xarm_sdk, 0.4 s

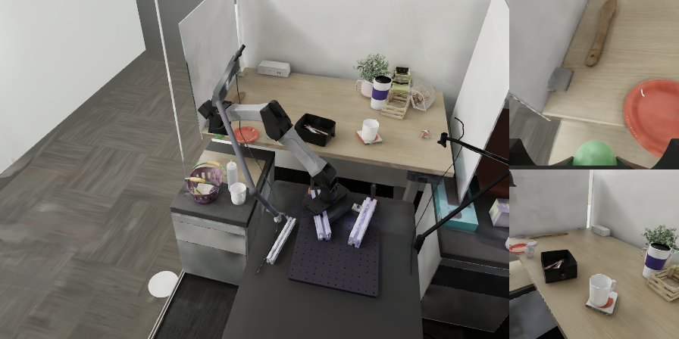R 592 94 282, 61 -51 -61, -70 -70 -12, 44. Camera -665 928 1354, 58 -48 -66, -65 -76 -1
arm.set_servo_cartesian([591.8, 94.1, 282.4, -168.5, -51.8, -54.2])
arm.set_gripper_position(510)

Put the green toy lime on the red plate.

arm.set_servo_cartesian([542.8, 58.6, 291.1, -170.9, -51.3, -52.3])
arm.set_gripper_position(0)
